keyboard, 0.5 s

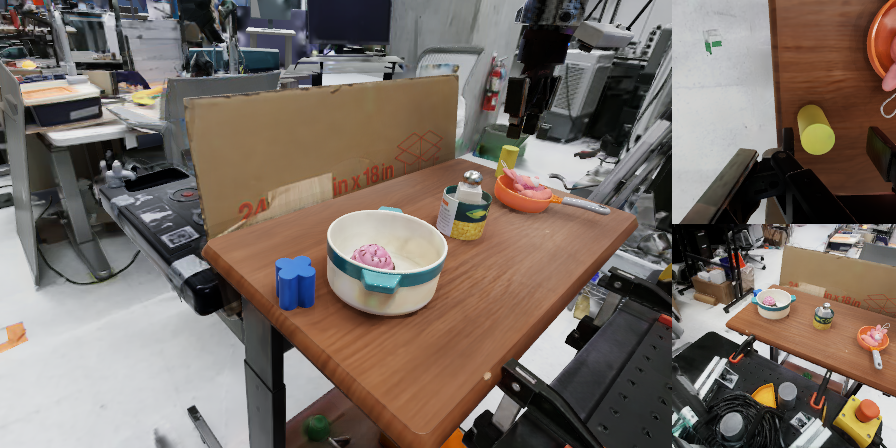R 348 169 697, 1 100 -3, -76 -1 -65, 57. Camera 264, 3 48 88, 100 -6 0

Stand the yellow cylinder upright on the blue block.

> x1
